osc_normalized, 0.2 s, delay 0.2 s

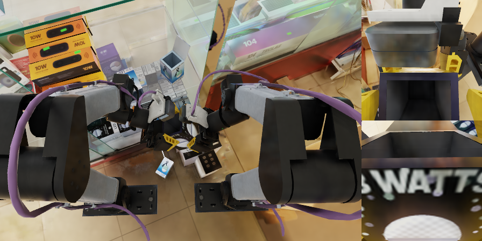R 189 -50 512, -11 69 -72, 98 -6 -20, 71. L 197 -3 558, -12 -90 -41, -98 4 20, 92. Camera 8 -5 1116, 35 -2 -94, -3 -100 1

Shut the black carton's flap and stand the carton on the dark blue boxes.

[0.015, -0.011, 0.010, 0.015, -0.005, -0.014, -0.47, 0.107, 0.106, 0.041, 0.046, -0.088, 0.140, -1.00]
